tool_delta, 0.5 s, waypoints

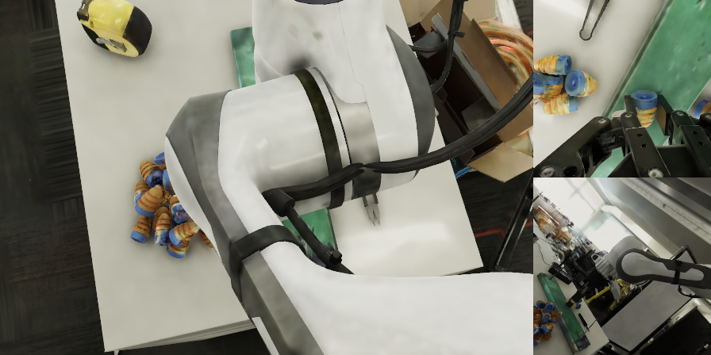R 34 654 220, 1 100 -1, -77 0 -64, 25. Camera 700, 0 97 26, 100 0 0

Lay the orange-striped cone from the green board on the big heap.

R458528461500500389479
